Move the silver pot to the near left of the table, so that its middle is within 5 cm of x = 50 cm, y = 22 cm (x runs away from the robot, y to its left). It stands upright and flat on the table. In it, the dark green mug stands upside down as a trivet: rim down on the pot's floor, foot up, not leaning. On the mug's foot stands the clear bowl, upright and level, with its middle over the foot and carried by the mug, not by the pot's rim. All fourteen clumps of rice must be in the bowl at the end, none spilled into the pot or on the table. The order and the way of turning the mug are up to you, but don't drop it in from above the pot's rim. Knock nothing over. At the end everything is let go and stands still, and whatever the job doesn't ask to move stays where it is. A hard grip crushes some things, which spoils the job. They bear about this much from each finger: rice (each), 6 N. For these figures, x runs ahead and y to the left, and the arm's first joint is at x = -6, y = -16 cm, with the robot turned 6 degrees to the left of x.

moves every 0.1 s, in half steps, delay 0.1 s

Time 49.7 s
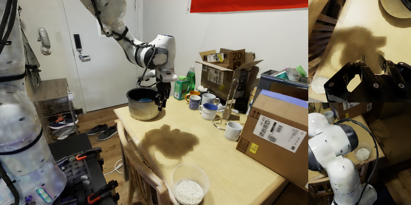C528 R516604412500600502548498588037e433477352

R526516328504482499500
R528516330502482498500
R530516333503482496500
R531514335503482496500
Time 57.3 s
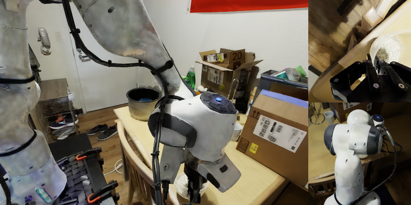C528 R534624324501600508520492598012e448480336

R504506499
R506504499
R506504499
R506504499
R506504499
R506504499
R506504499
R503500508
R499496518
R489484547
R479472574
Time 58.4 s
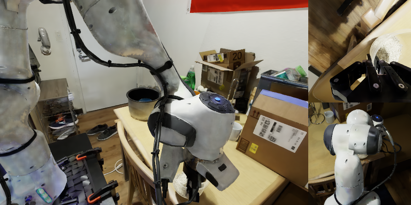C528 R534624327501600507520493598012e446480338

R465456606
R450444628
R438434641
R431430644
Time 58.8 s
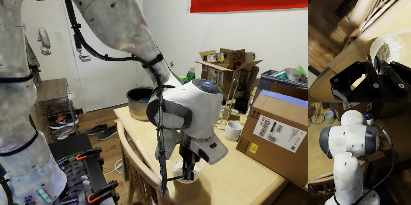C528 R531620343501600505520495598012e442478339

R428428641
R426430639
R426430635
R429432633502500500490
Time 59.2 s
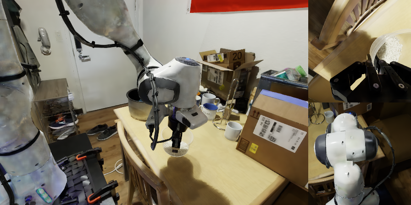C528 R523611366502600506520494598012e432474339

R431434634
R431436632
R433438632
R437438631
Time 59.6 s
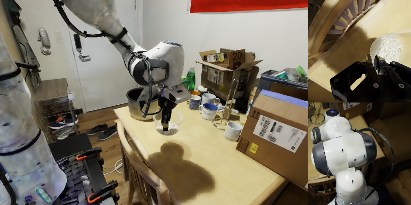C528 R514603387502600506520493598012e425472339

R443442633
R445444636
R446452638
R448460640
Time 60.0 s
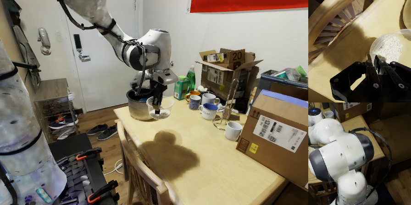C528 R506596409503600507520492598012e422472342

R450470640
R453480645
R455490647
R457498649
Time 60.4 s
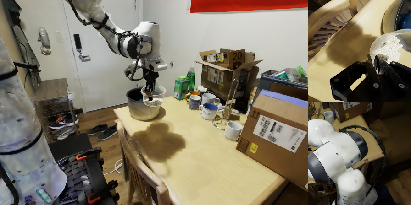C528 R496591433503600508520492598012e423473348

R459504650
R459506648
R465506630
R472506613
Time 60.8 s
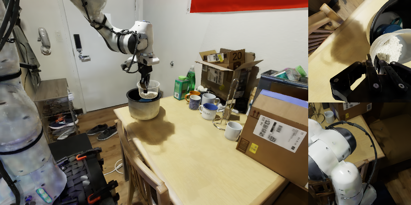C528 R489591452503600508520492598012e426476356

R482504582
R492502559
R497500534
R499498518
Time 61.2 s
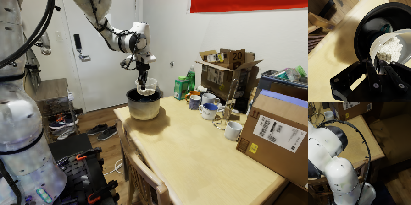C528 R487592462503600507520492598012e429479362

R499496510
R497496506
R495496505
R495496505
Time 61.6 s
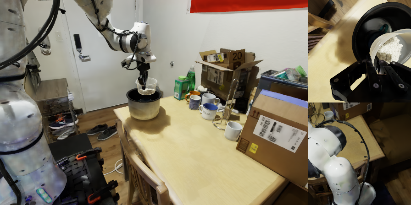C528 R487592463502600507520493598012e430479363

R497498504
hold
hold
hold
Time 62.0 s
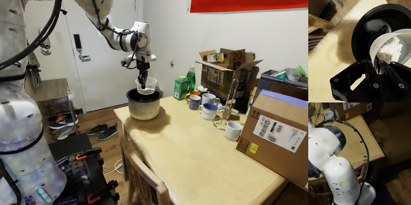C528 R487592463502600506520493598012e430480364

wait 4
R500514500
R498530500
R496558499
R498582502
R498584502
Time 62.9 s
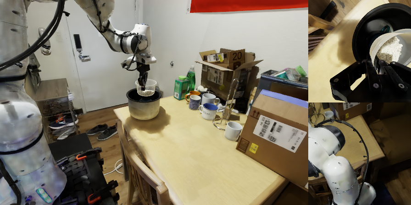C528 R486599463501600505520495598012e432482366

R498578502
R500556500
R500538500
R500524500
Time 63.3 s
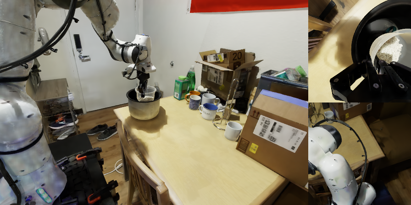C528 R486608463500600505520495598012e435484370

R500518498
R500514498
R500514498
R501512496
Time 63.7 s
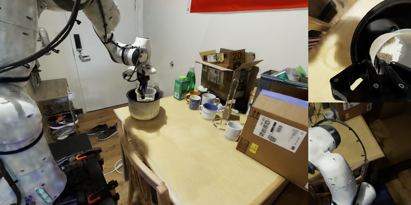C528 R486609464500600505520495598012e435485370

R501510496
R501508496
R499508496
R499508496
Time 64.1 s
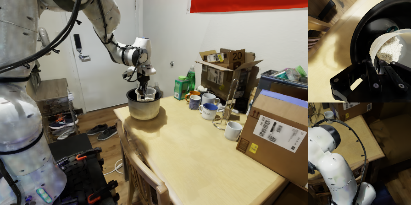C528 R487609464501600506520494598012e435485370

R499508494
R497506494
R497504492
R497504492
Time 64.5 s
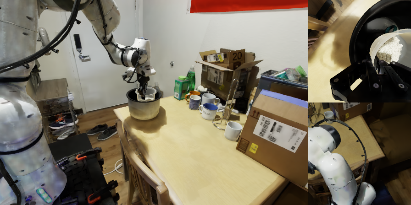C528 R487610464502600507520493598012e435485370

R497504492
R497504494
R497504494
R497504494
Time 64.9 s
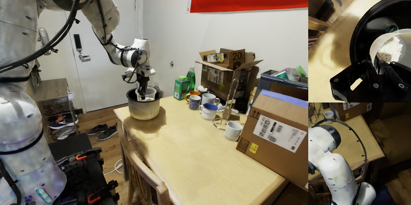C528 R487610464502600507520493598012e435484370

R499504496
R499504496
R499504496
R499504496
R499502496
R498502498
R498502498
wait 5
R498502498498500502520
R498502498498500502520
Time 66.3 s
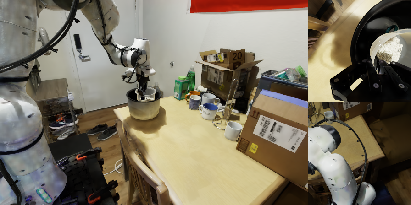C528 R486610463502600506520493598016e435484370

R498502498498500502520
R503496508500500500511
R504488515
R506488513
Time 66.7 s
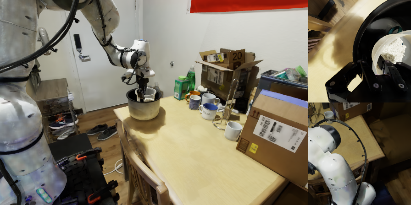C528 R486612461501600505520495598032e435484370

R506488513
R506488513
R505492509
R501496506
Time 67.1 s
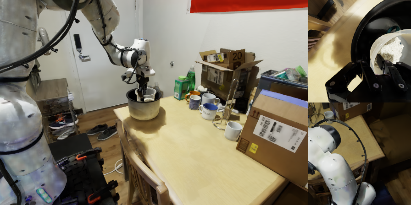C528 R486610463502600506520494598032e435484370

hold
hold
R500490500
R500476498
R501436496500500500505
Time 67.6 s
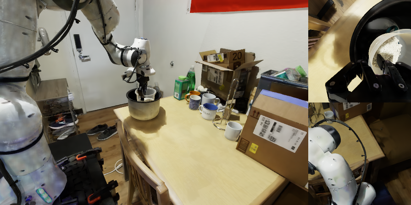C528 R486610463502600506520494598032e434484370

R499398494500500500505
R497366494502500500533
R495350493502500500528
R491364495502500502540
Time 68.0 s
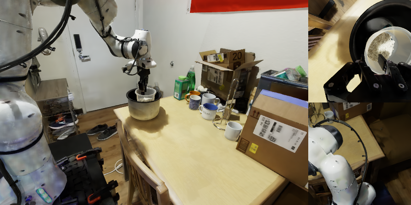C528 R488594464502600505520495598048e432481366

R488384496502500502535
R488422498503500505532
R488450500503500505523
R488476500503500505514
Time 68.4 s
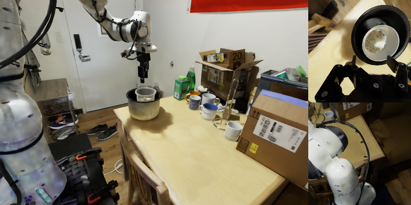C528 R488579463504600505520495598085e428478361

R488490502503500505505
R488496502503500505500
R488498502503500505500
R488498502503500505500
R488498502503500505500
R488498500
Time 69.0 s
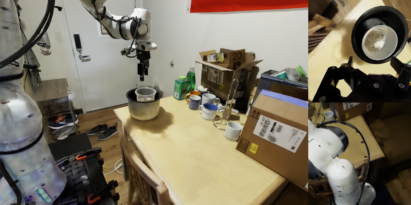C528 R487578464503600505520494598090e427478361

R492498499
R496498497
R499498496
R501498494
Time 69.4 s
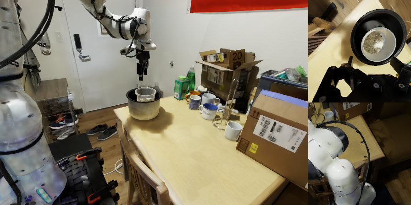C528 R486578464502600506521494598090e427477360

R501500494
R501500494
hold
hold
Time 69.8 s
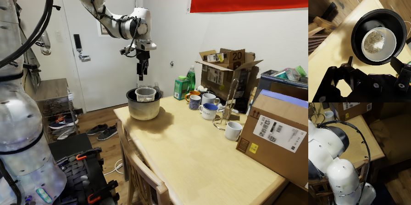C528 R486578463502600506520494598090e427477360

hold
hold
hold
hold
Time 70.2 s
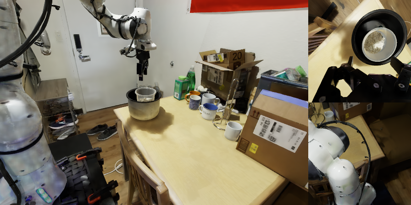C528 R486578463502600506520494598090e427477360

hold
hold
hold
hold
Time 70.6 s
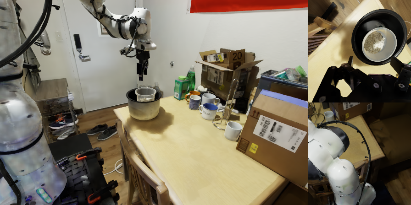C528 R486578463502600506520494598090e427477360

hold
hold
hold
hold
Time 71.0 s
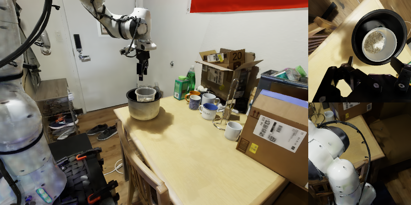C528 R486578463502600506520494598090e427477360

done
